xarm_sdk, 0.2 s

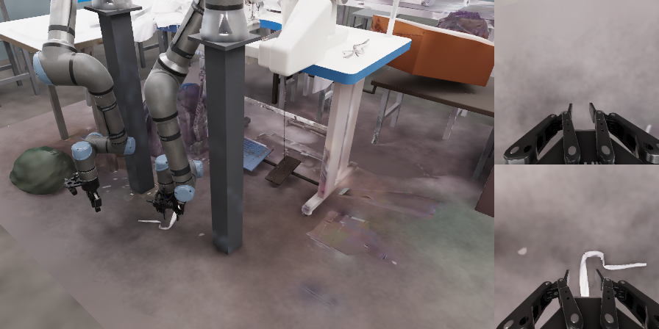R -77 -26 38, 1 -1 -100, -53 85 -1, 57. L -292 238 86, -1 0 -100, 17 99 0, 40. Camera -857 -1141 1213, 63 54 -55, 66 -75 2
right.set_servo_cartesian([-77.4, -25.8, 38.3, -179.4, 0.3, -147.8])
right.set_gripper_position(557)
left.set_servo_cartesian([-292.4, 237.9, 85.7, -179.9, -0.4, 170.1])
left.set_gripper_position(385)

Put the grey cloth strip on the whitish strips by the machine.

right.set_servo_cartesian([-73.0, -20.7, 18.1, -180.2, 0.1, -149.1])
right.set_gripper_position(554)
left.set_servo_cartesian([-292.4, 237.9, 85.7, -179.9, -0.5, 170.0])
left.set_gripper_position(383)
